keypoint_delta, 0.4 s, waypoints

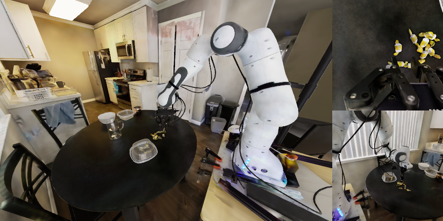R -22 470 731, 2 100 1, -98 2 -18, 30. Camera 573, 0 41 91, 100 -1 0

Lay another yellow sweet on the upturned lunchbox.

R504517518488502496497500499
